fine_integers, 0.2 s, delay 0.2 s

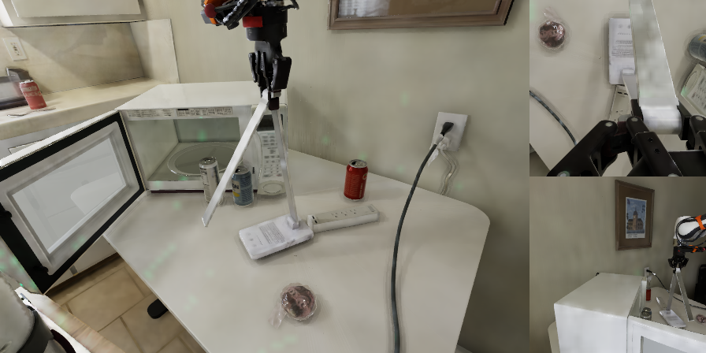R 499 -147 375, 1 1 -100, 61 80 1, 34. Camera 12 -407 519, 75 43 -50, 47 -88 -5
49863,-14749,37479,10023,29691,139,3363

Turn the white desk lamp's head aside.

50070,-15086,37635,9971,29852,39,0
